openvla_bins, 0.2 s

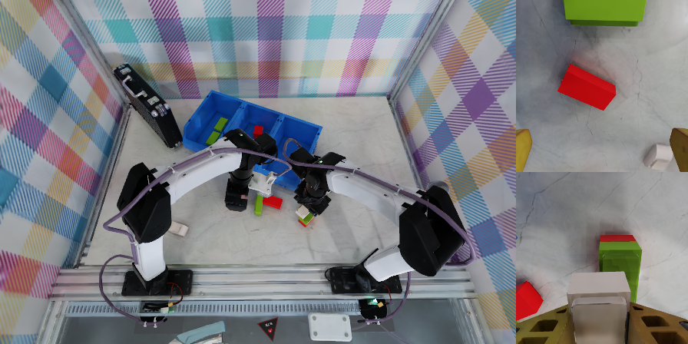R 155 108 830, -1 47 88, 71 63 -33, 31. L -62 58 822, -14 45 88, -10 88 -47, 93. Camera 852, -1 -50 -87

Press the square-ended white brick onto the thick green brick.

128 128 128 128 128 127 0 128 128 128 127 127 128 252
